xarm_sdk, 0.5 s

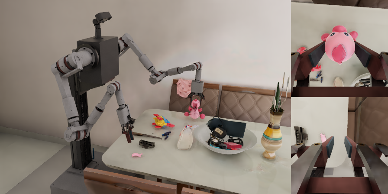R 388 -393 166, 24 -1 -97, 0 -100 2, 27. L 628 310 142, -4 8 -100, 100 7 -3, 64. Camera 944 -1678 926, -32 88 -34, 94 34 0
right.set_servo_cartesian([388.0, -393.3, 166.2, 179.1, -13.8, 0.3])
right.set_gripper_position(297)
left.set_servo_cartesian([627.6, 310.4, 142.5, -178.3, -4.8, 93.9])
left.set_gripper_position(691)

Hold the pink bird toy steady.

right.set_servo_cartesian([388.7, -389.8, 168.8, 179.2, -14.0, 0.3])
right.set_gripper_position(292)
left.set_servo_cartesian([628.5, 310.6, 144.9, -178.4, -4.8, 93.9])
left.set_gripper_position(238)
